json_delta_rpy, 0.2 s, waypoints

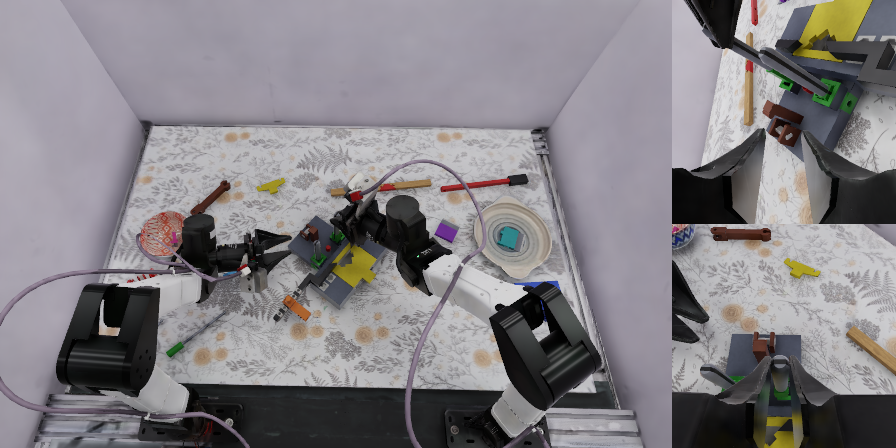R 401 22 152, 55 79 -26, 82 -58 -2, 14. L 350 132 104, 20 -97 -17, -70 -2 -71, 30. Camera -5 10 909, 46 2 -89, 2 -100 0

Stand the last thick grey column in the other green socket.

{"right": {"position": {"x": 5.0, "y": -0.8, "z": -1.3}, "rotation": {"roll": -0.6, "pitch": -0.9, "yaw": 1.5}, "grip": 0.00}, "left": {"position": {"x": -0.9, "y": -0.2, "z": -0.5}, "rotation": {"roll": 0.3, "pitch": 0.0, "yaw": -0.1}, "grip": 0.34}}
